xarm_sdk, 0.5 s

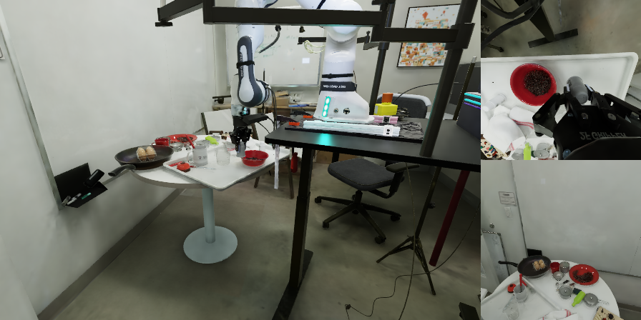R 383 89 131, 1 0 -100, 20 98 0, 35. Camera -173 1008 473, 49 -80 -35, -86 -52 -1
arm.set_servo_cartesian([382.8, 89.1, 131.5, -180.0, 0.4, 168.5])
arm.set_gripper_position(358)

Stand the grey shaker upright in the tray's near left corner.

arm.set_servo_cartesian([397.8, 236.1, 71.6, -180.0, 0.1, 167.1])
arm.set_gripper_position(0)
